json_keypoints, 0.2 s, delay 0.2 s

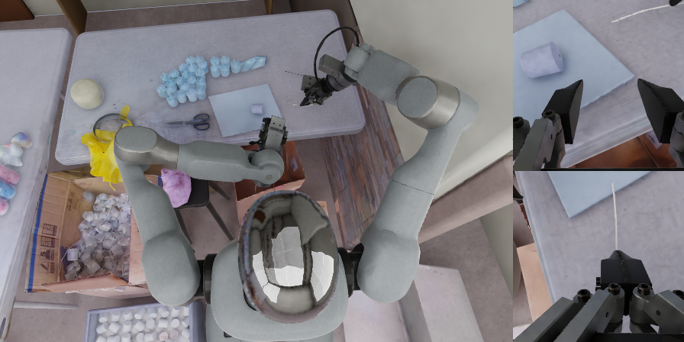R 604 -149 61, 11 47 -88, 97 -23 0, 0. L 531 -48 57, 80 -18 -57, -30 -95 -13, 49. Camera -38 40 1064, 36 -1 -93, -5 -100 -1
{"right": {"points": [591.0, -204.5, 166.1, 594.2, -146.2, 60.7, 614.0, -150.9, 60.7]}, "left": {"points": [435.4, -26.8, 125.5, 521.0, -81.0, 52.5, 541.9, -15.7, 61.2]}}

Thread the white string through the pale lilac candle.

{"right": {"points": [601.5, -168.1, 166.5, 599.7, -110.1, 61.0, 619.5, -112.9, 61.0]}, "left": {"points": [435.3, -26.7, 125.4, 520.9, -81.3, 52.4, 541.9, -15.4, 61.1]}}
